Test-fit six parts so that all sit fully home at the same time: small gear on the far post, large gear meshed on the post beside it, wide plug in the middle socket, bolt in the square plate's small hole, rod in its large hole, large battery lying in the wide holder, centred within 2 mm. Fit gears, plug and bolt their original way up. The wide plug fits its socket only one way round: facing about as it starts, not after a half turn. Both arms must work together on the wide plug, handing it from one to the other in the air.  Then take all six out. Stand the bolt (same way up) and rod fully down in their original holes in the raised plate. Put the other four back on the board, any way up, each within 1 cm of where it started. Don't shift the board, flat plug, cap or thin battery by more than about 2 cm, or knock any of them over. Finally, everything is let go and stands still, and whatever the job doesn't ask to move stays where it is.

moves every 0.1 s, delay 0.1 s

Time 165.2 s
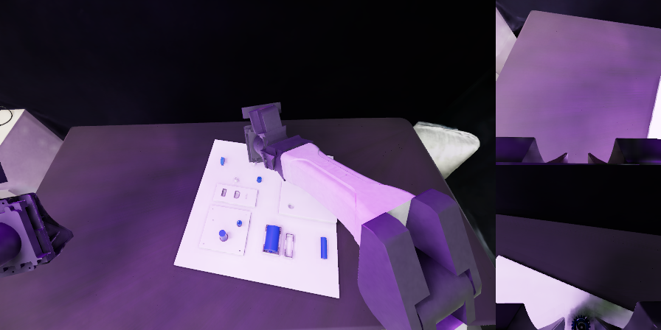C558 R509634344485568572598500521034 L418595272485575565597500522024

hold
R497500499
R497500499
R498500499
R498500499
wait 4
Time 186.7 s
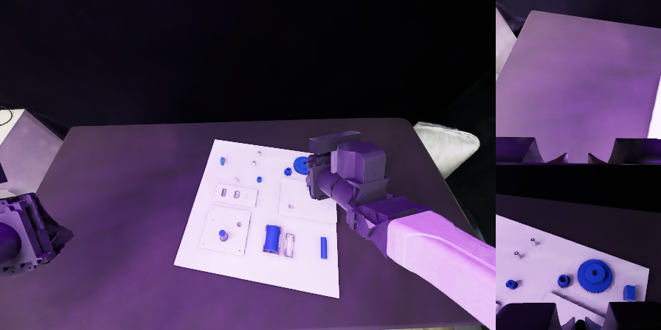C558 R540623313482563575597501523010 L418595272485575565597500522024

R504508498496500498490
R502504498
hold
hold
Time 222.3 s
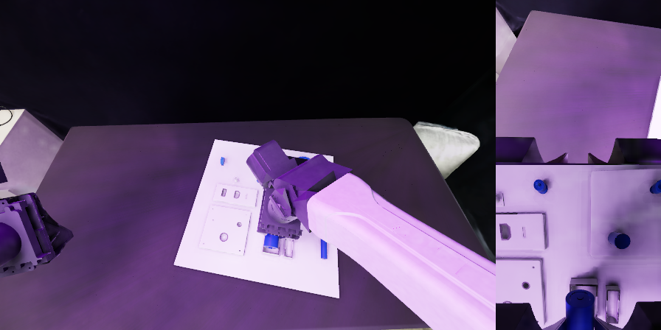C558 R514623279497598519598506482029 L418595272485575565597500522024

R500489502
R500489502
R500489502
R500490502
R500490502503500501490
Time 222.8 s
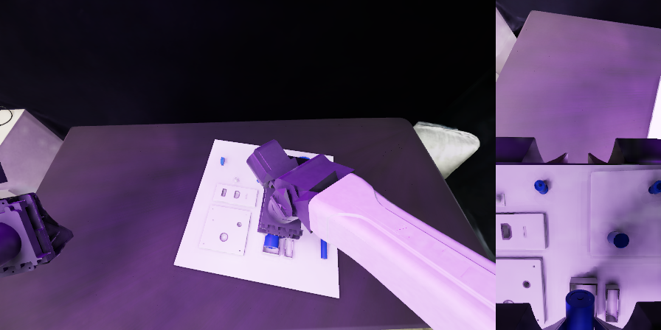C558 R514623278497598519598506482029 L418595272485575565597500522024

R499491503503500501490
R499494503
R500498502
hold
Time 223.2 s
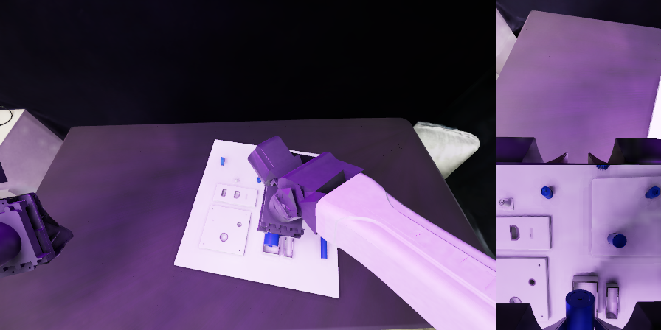C558 R514620279496598521598508482029 L418595272485575565597500522024

R501502500
R501502500
R500502500
R500502499
R500502499
R500502500
R500502500
R500502499
R515498499501499500490
R529493498503499500490
R531493497
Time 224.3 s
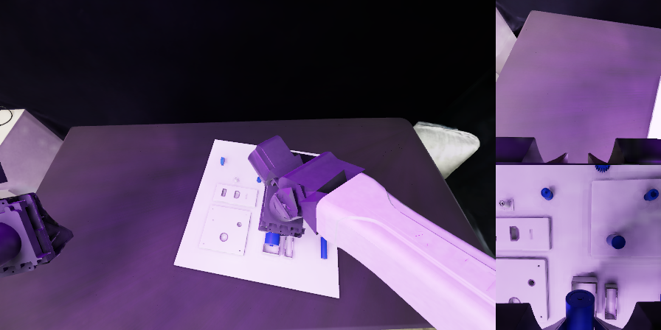C558 R516619279496598522598508483029 L418595272485575565597500522024

R536495498503499500490
R537501498502497500490
R534507496500496499490
R528513497499497499490
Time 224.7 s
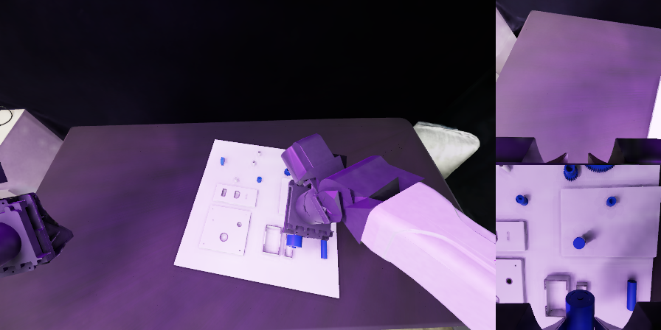C558 R528617277498597524598506483029 L418595272485575565597500522024

R519516499498496500490
R512522498495497499490
R507525499494498500490
R502523500495498500490
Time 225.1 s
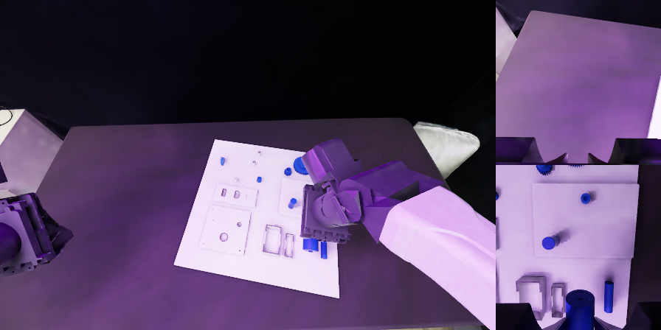C558 R535619276500598521599503485029 L418595272485575565597500522024

R500527498494499500490
R500528498493499500490
R500528498493500500490
R500525499494500500490
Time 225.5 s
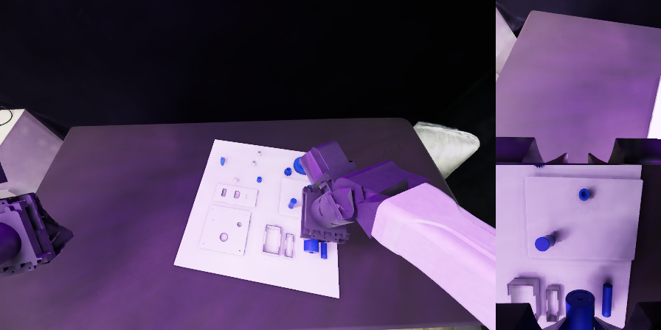C558 R536623276502599517599500486029 L418595272485575565597500522024

R499523499496500501490
R499522500497500502490
R499520500497501502490
R499522499497501501490
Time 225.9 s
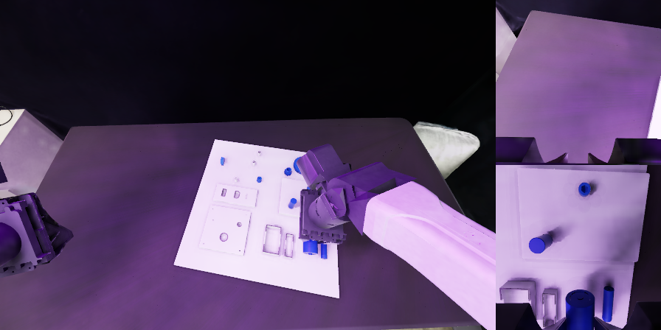C558 R536626276503599515599499486029 L418595272485575565597500522024

R499523499497501501490
R499522499497501502490
R499520499497501502490
R499517500497501502490
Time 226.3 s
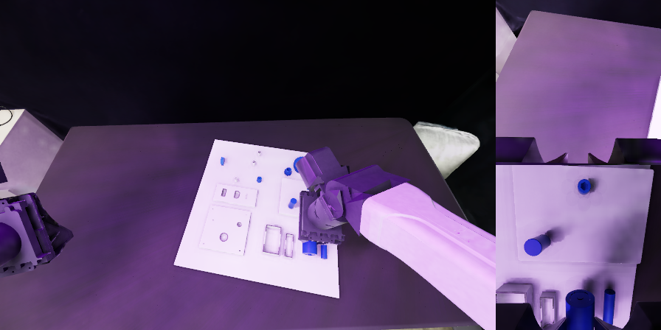C558 R536628275503599515599499486029 L418595272485575565597500522024

R499516500497501502490
R499515499497501502490
R498515499497500502490
R499513498
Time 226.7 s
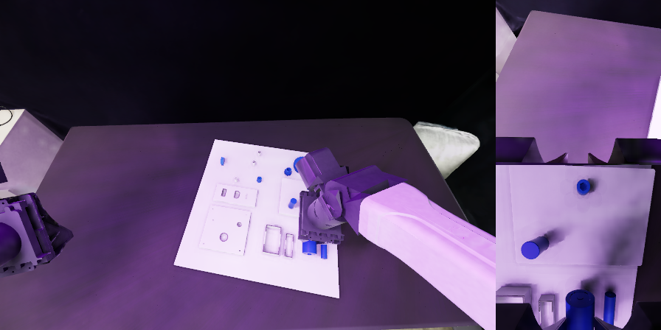C558 R536629276503599514599499486029 L418595272485575565597500522024

R498508499
R498503500
hold
hold
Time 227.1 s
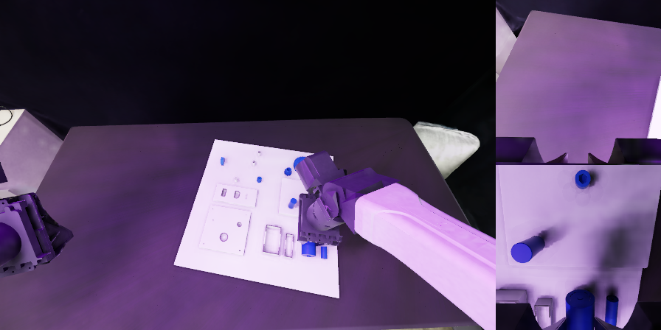C558 R537631275502599512599499486029 L418595272485575565597500522024

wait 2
R499499500
R499498500501500500490
R499498500501500500517
R499498500501501500517
R499498500501501500517
R500498499
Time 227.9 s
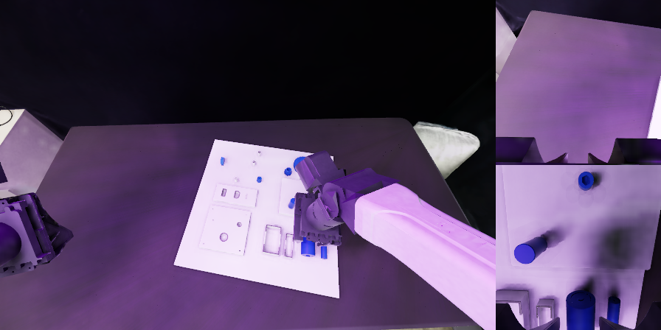C558 R536632276501599513599500486046 L418595272485575565597500522024

R501498498
R501498498
R501497499
R501497499
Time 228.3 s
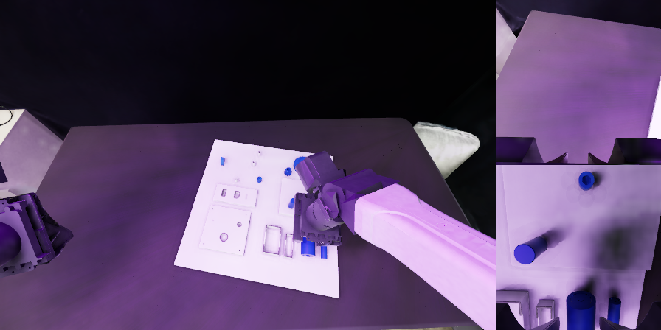C558 R536632276501599513599501486046 L418595272485575565597500522024

R501488500502501500500
R501479500504500501500
R501473500506500502500
R501468499507500503500
R503469498507500502500
R504473496505500502500
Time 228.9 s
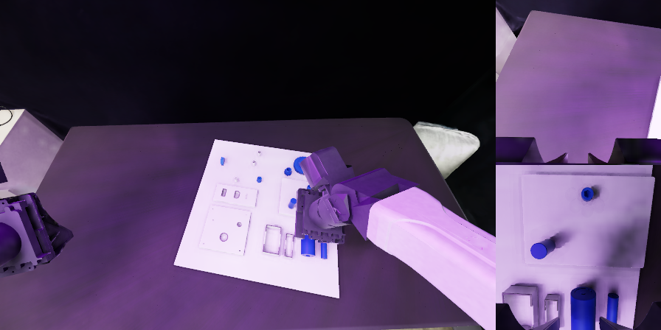C558 R535626277499598520599504486046 L418595272485575565597500522024

R517475498508499501500
R529475500510498500500
R546470503514498498500
R554465511517496496500
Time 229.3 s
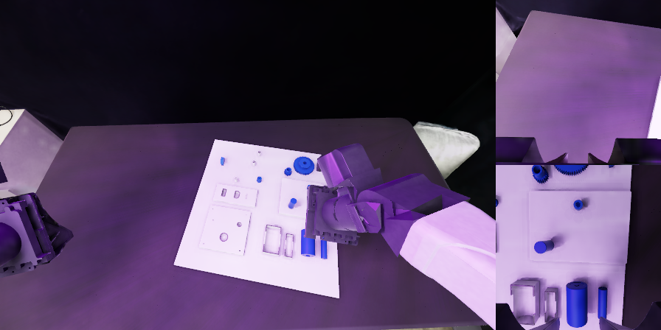C558 R540619277497596528599507485046 L418595272485575565597500522024

R556462515520495494500
R556462517521493493500
R556463516520492492500
R557463516520492492500
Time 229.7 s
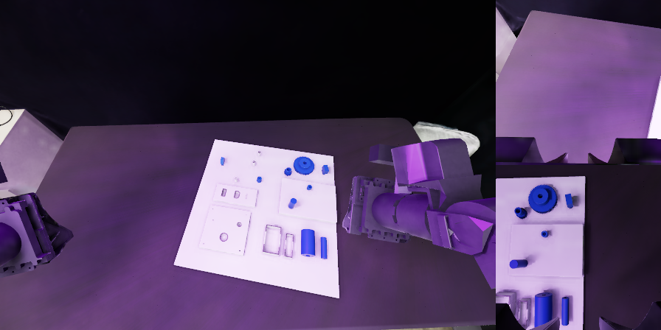C558 R558608280501589545599506485046 L418595272485575565597500522024

R555463516520491492500
R554462516520491492500
R534472513515491494500
R515482510510491495500
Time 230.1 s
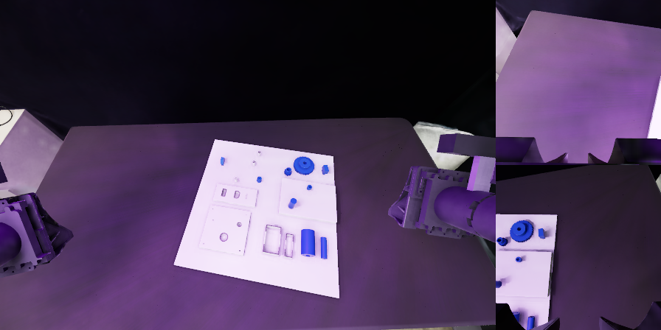C558 R578598283506580560599503486046 L418595272485575565597500522024

R501488508506492497500
R497490506505493498500
R498491505504495498500
R499491504504496498500
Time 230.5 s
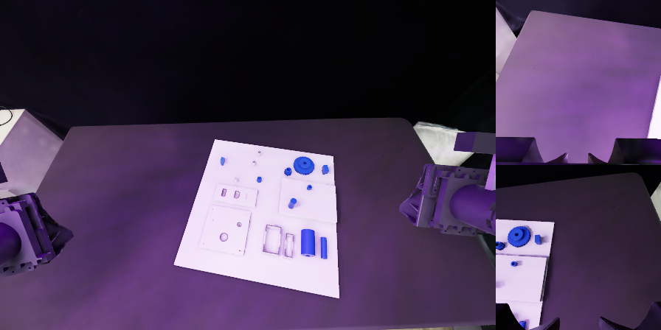C558 R580597284505577563600501490046 L418595272485575565597500522024

R499491503503497498500
R500493503503498499500
R500494502
R500496502
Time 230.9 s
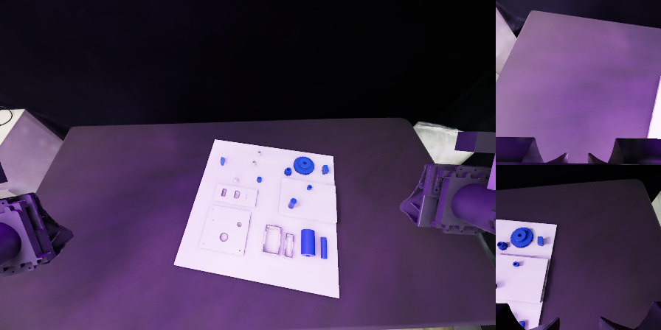C558 R580596285504576565600500493046 L418595272485575565597500522024

R500497501
R500497501
R500498501
R500498501
R500498501
R500498501
R500498501
R500498501
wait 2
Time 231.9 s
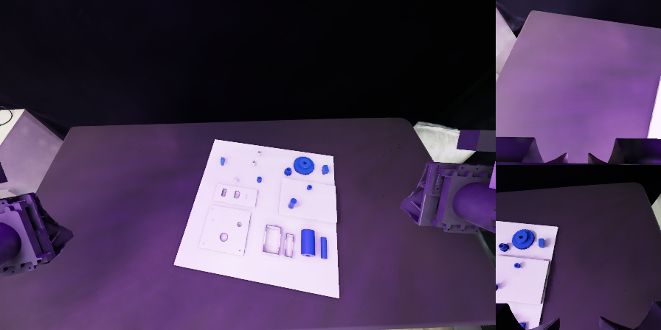C558 R580595285504575566600500494046 L418595272485575565597500522024

hold
hold
hold
hold
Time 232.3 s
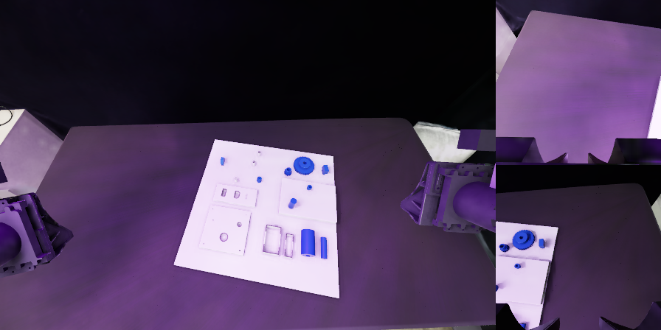C558 R580595285504575566600500494046 L418595272485575565597500522024

hold
hold
hold
hold
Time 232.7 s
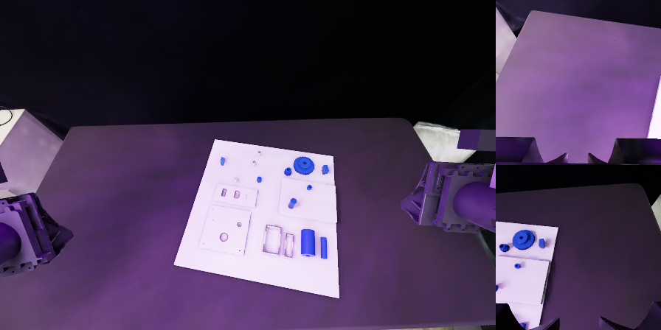C558 R580595285504575566600500494046 L418595272485575565597500522024

hold
hold
hold
hold
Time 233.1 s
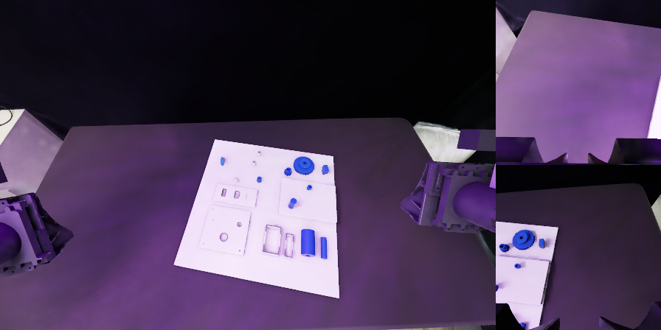C558 R580595285504575566600500494046 L418595272485575565597500522024

done
